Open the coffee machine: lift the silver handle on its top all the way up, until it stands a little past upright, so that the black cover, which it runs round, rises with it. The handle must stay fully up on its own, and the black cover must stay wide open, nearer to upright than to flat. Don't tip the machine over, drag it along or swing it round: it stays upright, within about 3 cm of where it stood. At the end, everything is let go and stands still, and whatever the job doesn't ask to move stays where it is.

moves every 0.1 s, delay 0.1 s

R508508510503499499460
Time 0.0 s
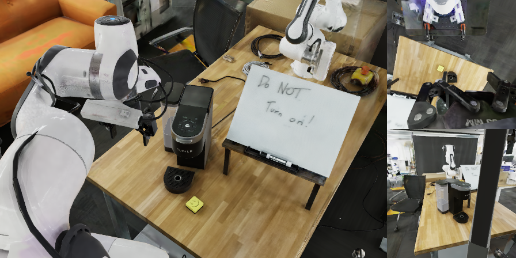C546 R454681405498600495404499528089e443617289

R516515521507499498460
R524523529509498498460
R523520522507498498460
R527521522507497497460
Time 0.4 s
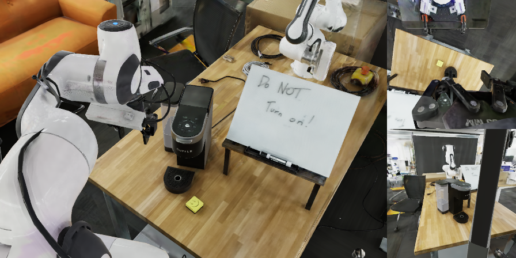C546 R457684411498600502404498528062e443616290

R529521525509497496460
R531523529511497496460
R525518521508497497461
R526519521507497497470
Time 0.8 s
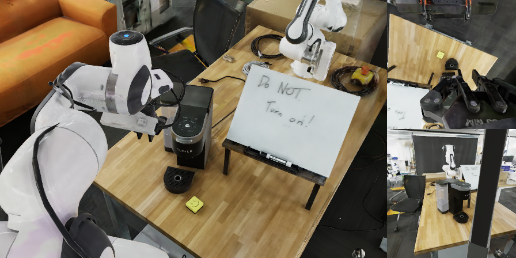C546 R463691420500599511404497526025e444615293

R528520524508497496480
R531523529510496496489
R526519521507497496500
R527520522507497496500
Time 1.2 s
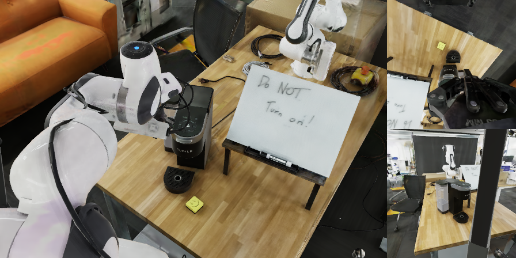C546 R470698428502598521403497524000e445613298

R528520525509497496500
R530522528510496496500
R526519521507497496500
R523518518506497497500
